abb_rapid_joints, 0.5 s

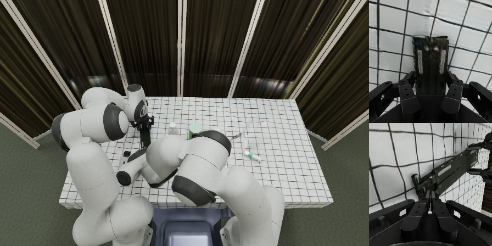R joints 65 34 -5 -118 -74 140 1, 385 219 35, 67 -14 -73, 72 -13 68, 1. L joints 20 32 -18 -120 15 144 -64, 560 258 28, -8 -2 -100, 19 -98 0, 55. Camera -107 29 1114, 55 -1 -84, 1 -100 2
T_ROB_R: MoveAbsJ [64.8,34.0,-4.9,-117.7,-73.9,140.3,0.7], vmax, fine, tool0;
T_ROB_R: g_MoveTo 1.3;
T_ROB_L: MoveAbsJ [19.6,31.6,-18.1,-119.6,14.5,143.9,-64.4], vmax, fine, tool0;
T_ROB_L: g_MoveTo 55.1;

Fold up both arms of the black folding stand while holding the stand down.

T_ROB_R: MoveAbsJ [64.8,37.1,-5.1,-115.2,-74.6,140.8,2.4], vmax, fine, tool0;
T_ROB_R: g_MoveTo 0.0;
T_ROB_L: MoveAbsJ [19.6,26.5,-17.6,-126.7,16.4,152.5,-66.6], vmax, fine, tool0;
T_ROB_L: g_MoveTo 15.0;
